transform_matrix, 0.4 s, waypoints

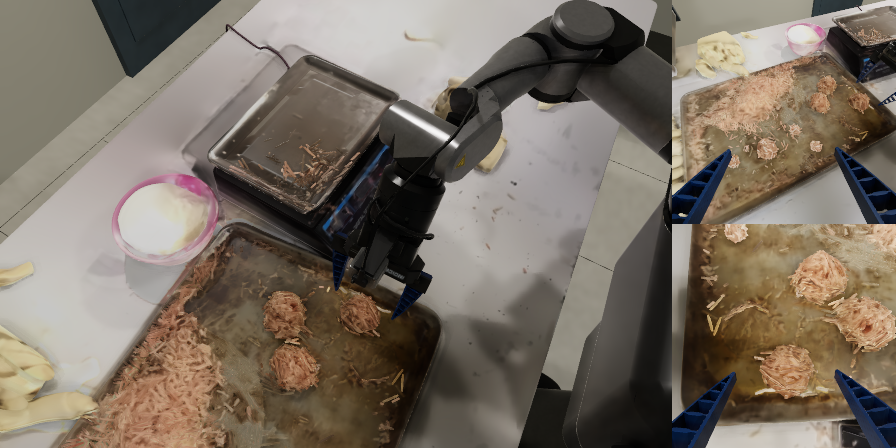R 372 59 67, 0 50 -87, 100 1 0, 98. L 243 414 269, 75 -31 -58, -37 -93 1, 101. Camera 288 341 770, 24 -46 -86, -87 -48 2
right matrix: -0.008 1.000 -0.001 0.372 0.866 0.007 0.501 0.059 0.501 0.003 -0.866 0.067; gripper: 0.098
left matrix: 0.543 -0.375 0.751 0.243 -0.215 -0.927 -0.307 0.414 0.811 0.005 -0.584 0.269; gripper: 0.101

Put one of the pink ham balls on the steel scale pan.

right matrix: -0.012 1.000 -0.010 0.374 0.866 0.016 0.500 0.059 0.500 -0.003 -0.866 0.052; gripper: 0.091
